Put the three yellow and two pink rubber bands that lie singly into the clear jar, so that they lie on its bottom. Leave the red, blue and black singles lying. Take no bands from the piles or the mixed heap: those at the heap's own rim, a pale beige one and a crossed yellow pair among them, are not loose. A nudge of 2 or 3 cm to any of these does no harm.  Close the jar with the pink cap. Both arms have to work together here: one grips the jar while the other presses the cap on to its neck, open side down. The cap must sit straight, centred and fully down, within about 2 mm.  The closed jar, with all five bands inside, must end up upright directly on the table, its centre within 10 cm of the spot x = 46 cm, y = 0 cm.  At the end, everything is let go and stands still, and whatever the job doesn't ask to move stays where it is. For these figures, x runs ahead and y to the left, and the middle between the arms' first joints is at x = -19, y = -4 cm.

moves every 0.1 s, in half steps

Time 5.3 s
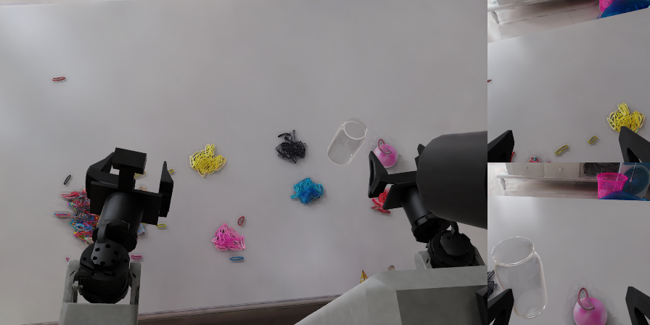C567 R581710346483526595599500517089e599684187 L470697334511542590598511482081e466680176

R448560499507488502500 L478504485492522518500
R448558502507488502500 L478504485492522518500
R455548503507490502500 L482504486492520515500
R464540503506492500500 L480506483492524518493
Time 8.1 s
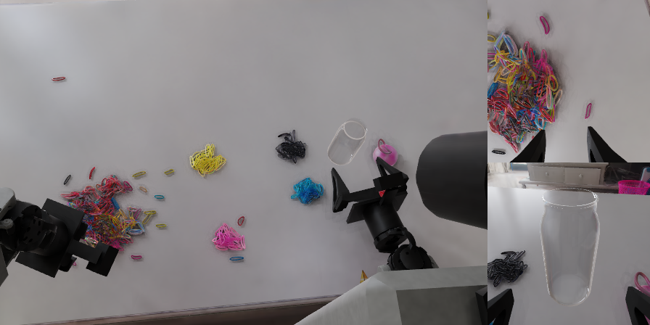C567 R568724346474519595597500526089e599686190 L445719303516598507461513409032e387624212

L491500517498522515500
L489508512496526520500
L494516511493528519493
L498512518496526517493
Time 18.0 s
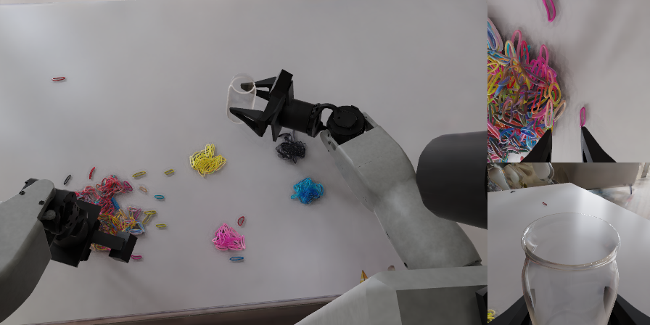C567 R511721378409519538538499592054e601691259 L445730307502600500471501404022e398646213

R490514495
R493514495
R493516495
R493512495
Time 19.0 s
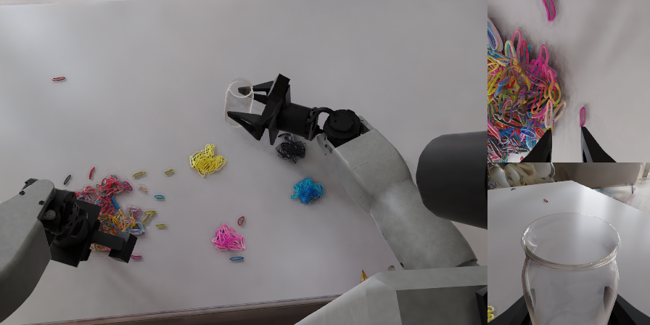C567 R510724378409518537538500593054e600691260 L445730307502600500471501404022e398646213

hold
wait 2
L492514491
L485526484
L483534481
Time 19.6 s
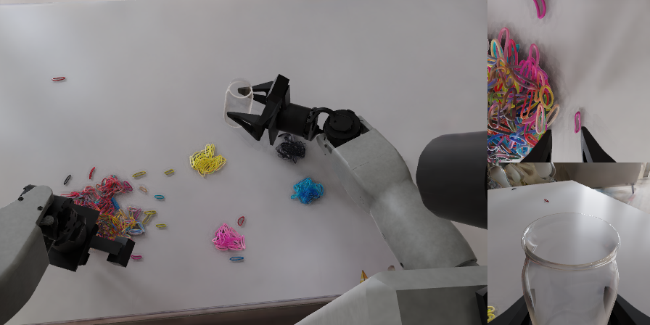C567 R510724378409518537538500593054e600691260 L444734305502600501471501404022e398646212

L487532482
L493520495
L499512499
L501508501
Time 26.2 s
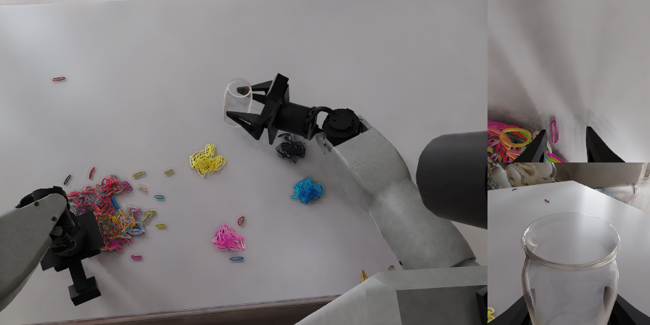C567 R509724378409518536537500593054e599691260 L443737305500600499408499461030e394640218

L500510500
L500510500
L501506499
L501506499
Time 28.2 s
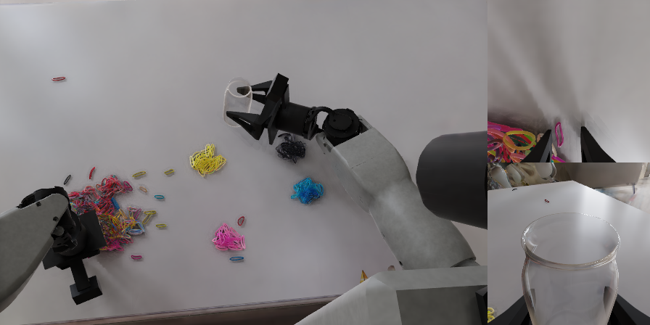C567 R509724378409518536537500593054e599691260 L443738305501600500408501461021e394641218

L496504496499500501495
L494502497499500501495
L494502497499500501495
L493502495500500503495
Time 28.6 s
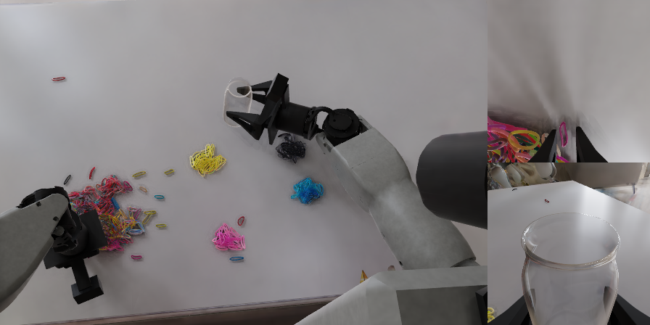C567 R509724378409518536537500593054e599691260 L444738306502600500408502461014e394641218

L493502495500500503495
L493502495497500503495
L494502497497500503495
L494502497
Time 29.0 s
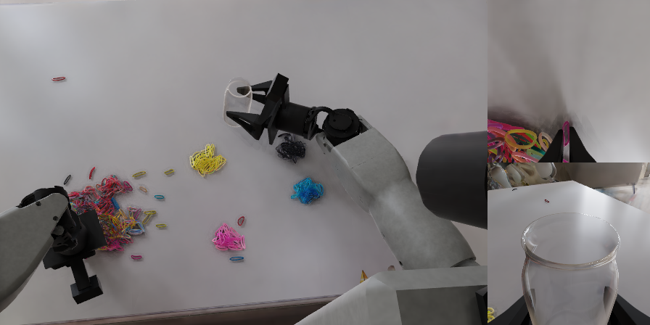C567 R509724378409518536537500593054e599691260 L444738306501600500408501461005e394641218

L496502498
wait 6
L499504499
L499508499
L499508499
L499506499
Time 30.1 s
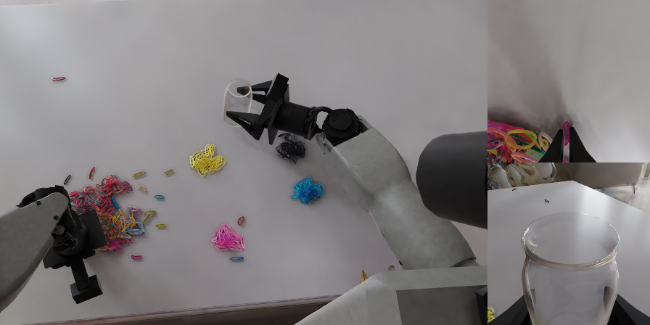C567 R509724378409518536537500593054e599691260 L444738306501600499408501462005e395641218

L499506499
L499506499
L499506499
L499506499
L499506499
L497506497
L497506497
L499506499
L499506499
L499506499
L499506499
L499500499
L499492499
L499486499
L503480497
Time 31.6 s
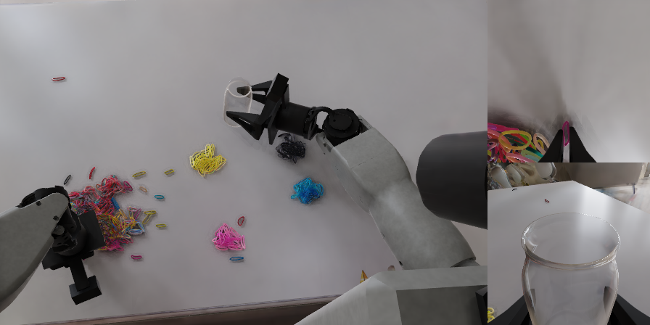C567 R509724378409518536537500593054e599691260 L443738305500600499408499461005e395641218

L508482500
L510488505
L515490508503500494500
L515490508503500494500
L515490508503500494500
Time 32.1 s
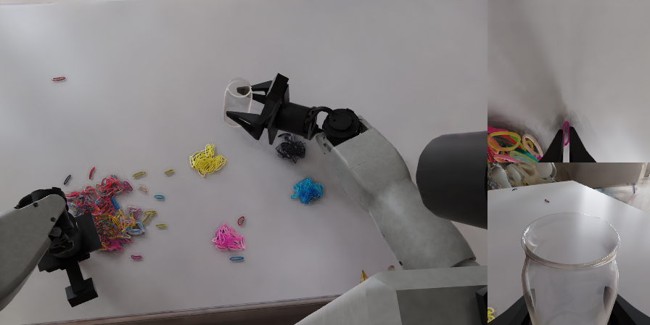C567 R509724378409518536537500593054e599691260 L441737304498600498408497461005e394640218

L515490508503500494500
L511492506
L506496503
L504498502
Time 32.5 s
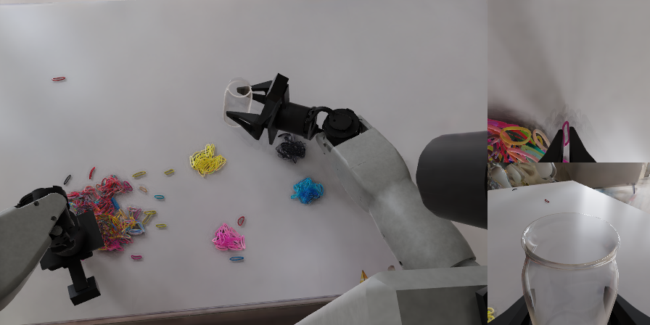C567 R509724378409518536537500593054e599691260 L442736305500600499408499461005e394640218

hold
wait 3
L500480500499498499500
L500460500497494497500
L505444512497492500500
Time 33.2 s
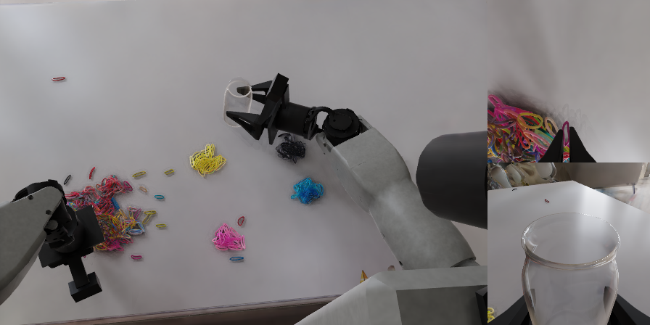C567 R509724378409518536537500593054e599691260 L444732305503600498409502459005e393638218

L513442520497490500500
L536454537496490496500
L550466552497490494500
L556474562500490494500
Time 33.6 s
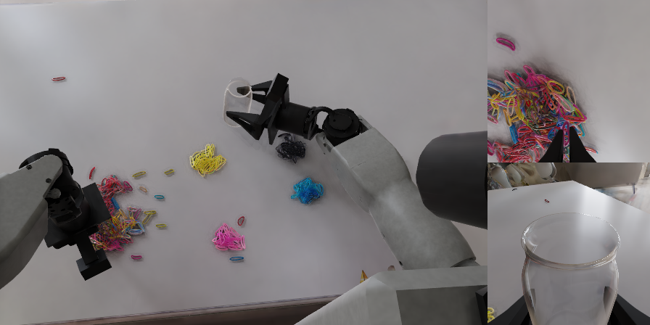C567 R509724378409518536537500593054e599691260 L449722311502600494412499452005e395642223

L561478561499490493500
L554476559499490496500
L558474564500488494500
L540482544499492496500
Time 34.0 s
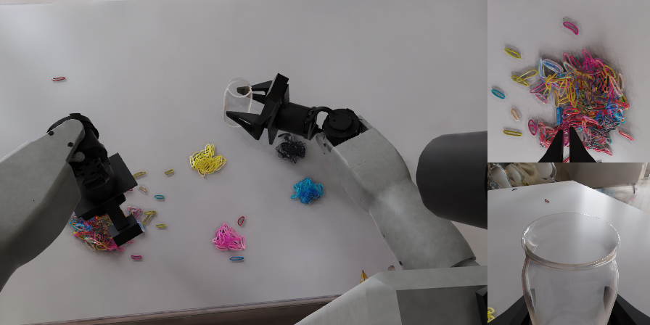C567 R509724378409518536537500593054e599691260 L459718322506600493416501445005e402652232

L539482543499494496500e516514550
L543480547497492497500e515510562
L547472560497488497500
L530468560503492497500
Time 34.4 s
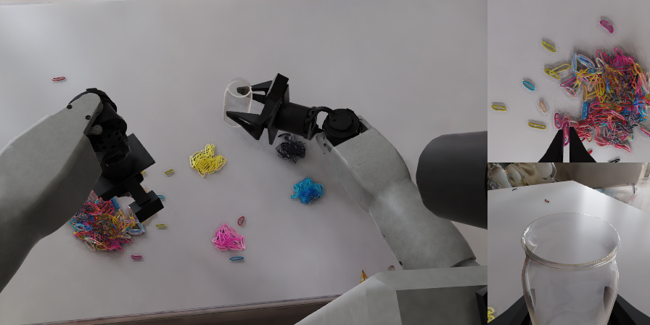C567 R509724378409518536537500593054e599691260 L466715329508599491420500440005e406656241

L546474550502494496500e517504557
L549484542496492496500e515498564
L552474558496488496500e523500576
L530466562501490499500
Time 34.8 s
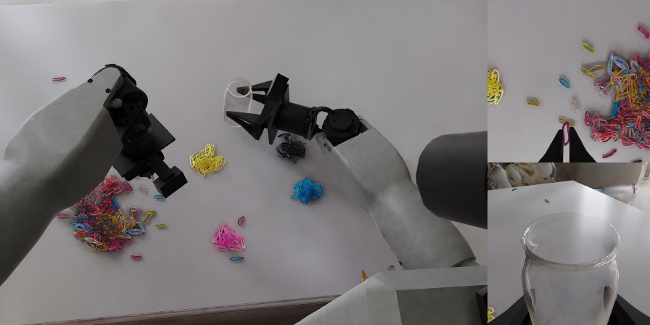C567 R509724378409518536537500593054e599691260 L474712337511599489424501435005e409657251

L538468557503494497500
L544480546497492497500e521496562
L560480551496490496500e525490575
L540474547500492497500e513480562
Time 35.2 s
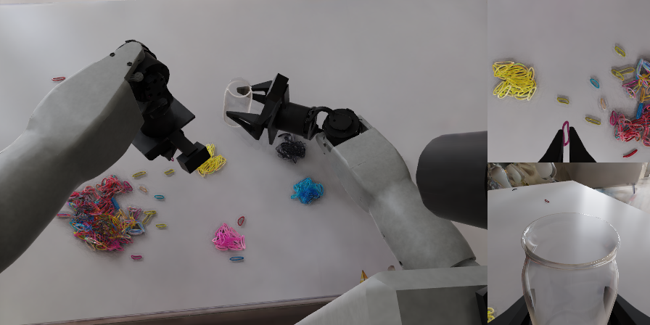C567 R509724378409518536537500593054e599691260 L483709343513598486427500432005e414657262

L534464561503492497500
L542470559497490497500
L550478558496490498500e533488570
L552484537499496496500e516476556
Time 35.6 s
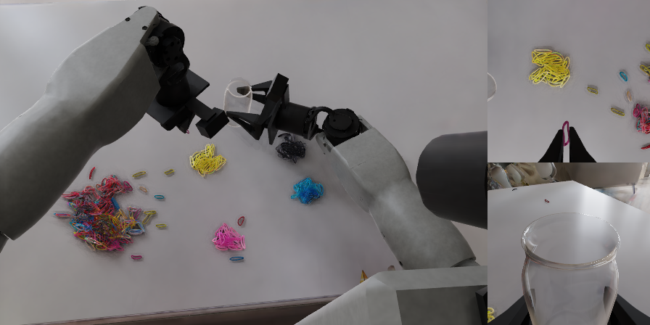C567 R509724378409518536537500593054e599691260 L490705353516598485432500427005e419655273

L543478545500494497500
L542474562500490497500
L548480565497488497500e538482566
L545488540499494496500e520474552
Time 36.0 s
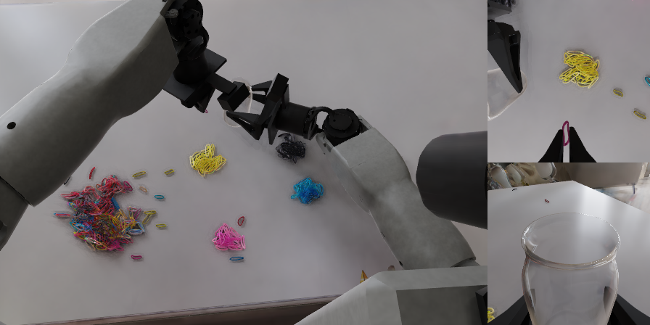C567 R509724378409518536537500593054e599691260 L497703361518597484437499423005e424653282

L541488539500496497500
L532486547500494500500
L533492543499492499500
L537496532e519478539
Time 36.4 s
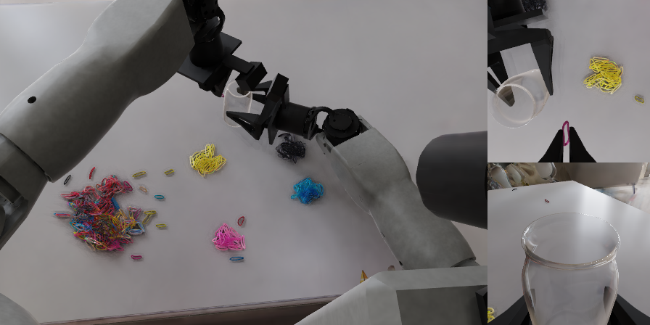C567 R509724378409518536537500593054e599691260 L504702368521597484440500420005e428651289

L530498524499498499500e508470536
L516488523
L507484529501496499500
L510494518
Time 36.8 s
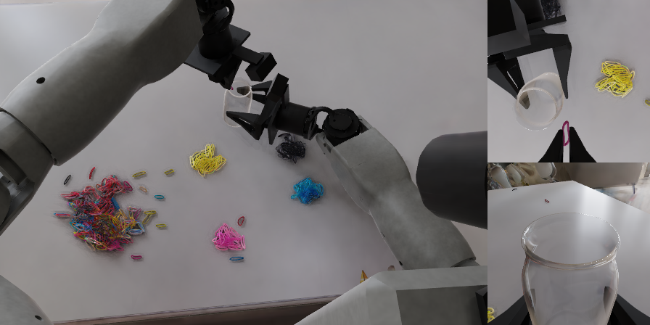C567 R509724378409518536537500593054e599691260 L507701372522596484442500419005e430647294

L516502512500498500500e505480520
L518502511e502476523
L510492518500498500500
L506486524
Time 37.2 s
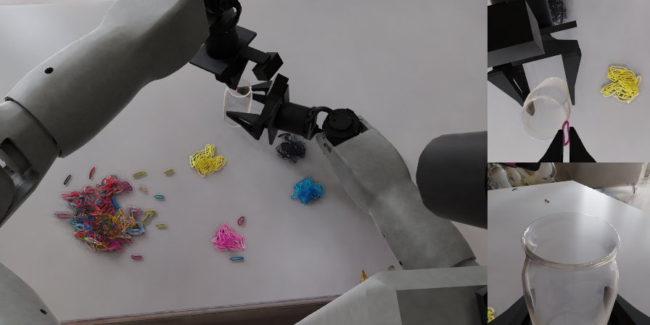C567 R509724378409518536537500593054e599691260 L509702374522596484443500418005e431645297

L506494513
L508500503e502490509
L507500499e500490506
L503496503
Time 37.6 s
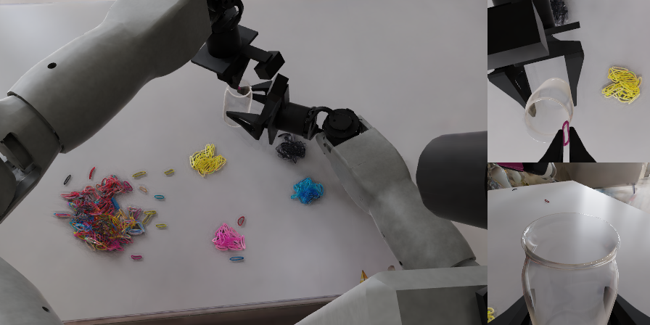C567 R509724378409518536537500593054e599691260 L510703373522596483442499418005e431644298

L501492507
L500496506
hold
hold
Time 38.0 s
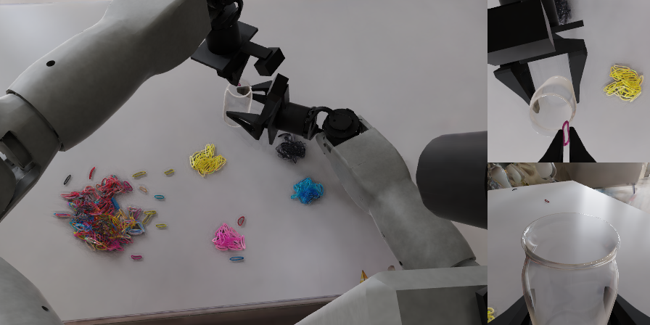C567 R509724378409518536537500593054e599691260 L510701374522596484442499418005e431644298

hold
L507510507
L513522515
L519532512
L521534508
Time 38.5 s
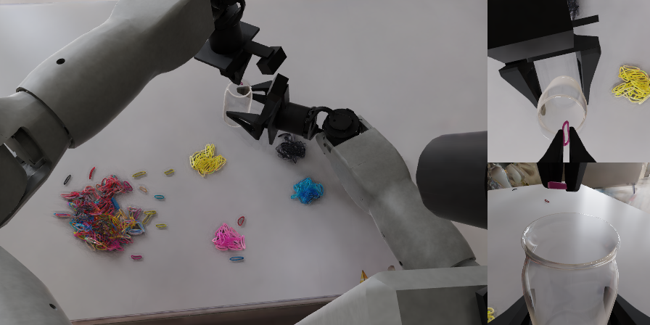C567 R509724378409518536537500593054e599691260 L511704377523596484444499417005e434644299

L513532502e510498508
L504532499e503496506
L500520497500500500507
L500504506501498499507
